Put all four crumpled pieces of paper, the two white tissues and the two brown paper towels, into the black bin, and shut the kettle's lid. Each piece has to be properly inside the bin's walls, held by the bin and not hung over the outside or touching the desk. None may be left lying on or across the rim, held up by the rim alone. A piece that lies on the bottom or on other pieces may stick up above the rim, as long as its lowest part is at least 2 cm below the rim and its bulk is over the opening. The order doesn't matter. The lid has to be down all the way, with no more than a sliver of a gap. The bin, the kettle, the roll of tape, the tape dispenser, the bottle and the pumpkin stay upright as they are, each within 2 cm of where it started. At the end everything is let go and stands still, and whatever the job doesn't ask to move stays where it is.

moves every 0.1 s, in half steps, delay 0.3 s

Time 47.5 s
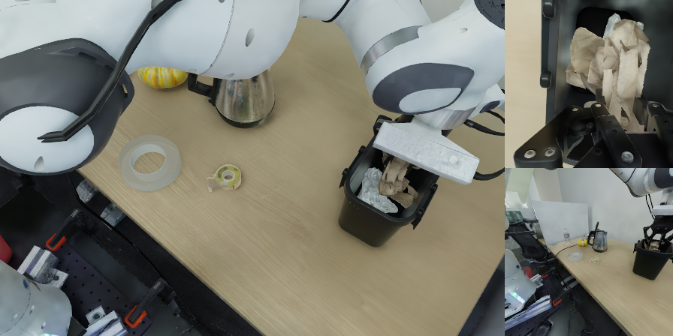C560 R561666351496600503411496546033e450569319

R502506500500500498513
R500498500500500500513
R498498500500500500507
hold
hold
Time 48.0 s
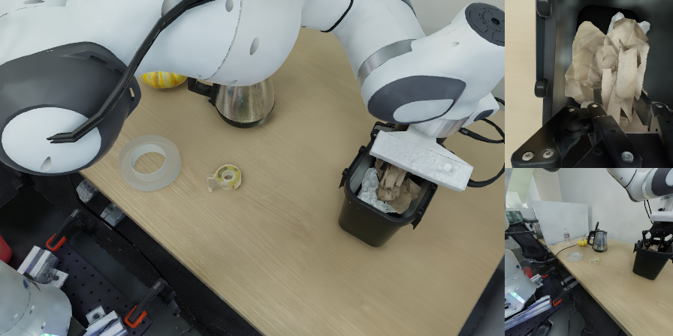C560 R561670351497600503411496546047e451570319

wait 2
R500472500
R500446500
R498410500
R496400497
R461422514498500502460
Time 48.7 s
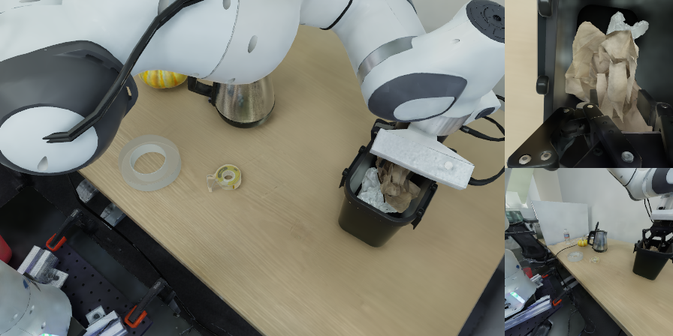C560 R561667351497600503411496546046e449569319

R426448533498500502460
R391468552498500500460
R382468552498500498466
R379472550498500498476
R382476552498500498486
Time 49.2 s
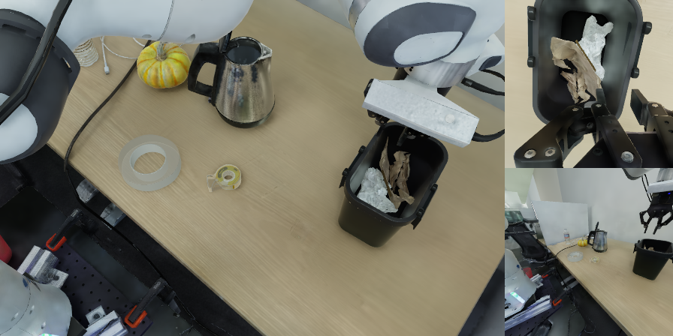C560 R551647356496600503411496545028e440560316

R384480557
R384478555498502498500
R384476555497502495500
R384476555
R385480559
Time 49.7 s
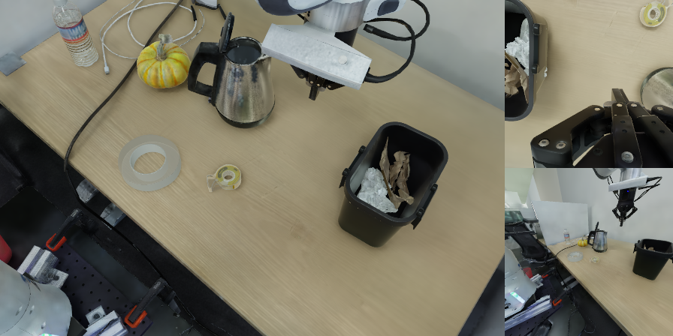C560 R519639372497600502411497545000e419547310

R389482559
R395494573
R400502581498500498500
R425522591
R445534595
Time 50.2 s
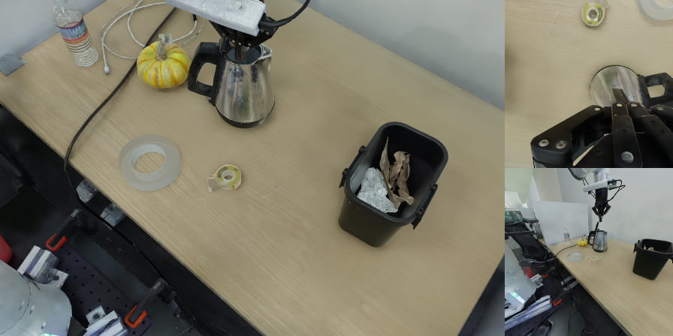C560 R488634388499600501411499546000e406543304

R485532572
R508520550
R518502517
R505500505
hold
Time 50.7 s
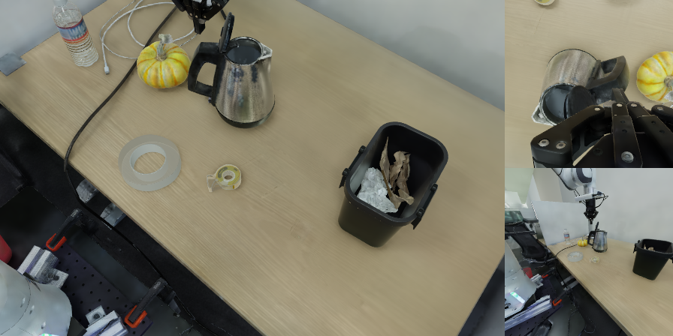C560 R473640410500600501411500546000e407544311

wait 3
R521498505
R543500513
R563508510
R564516504
R557526499
